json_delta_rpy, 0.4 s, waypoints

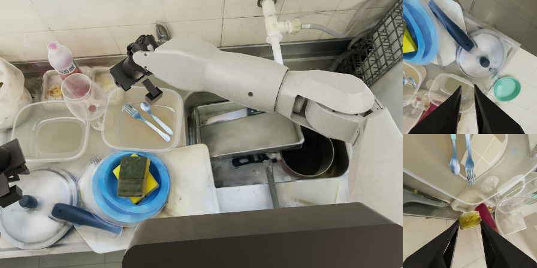R 614 226 141, 15 47 -87, -67 69 26, 42. L 345 460 204, -12 -6 -99, -42 91 0, 24. Camera 155 38 1012, 30 -2 -95, -7 -100 0

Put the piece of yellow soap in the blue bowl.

{"right": {"position": {"x": -149.0, "y": -23.9, "z": 37.3}, "rotation": {"roll": -5.5, "pitch": 0.8, "yaw": -6.4}, "grip": 0.28}, "left": {"position": {"x": -0.1, "y": 0.2, "z": 0.1}, "grip": 0.27}}
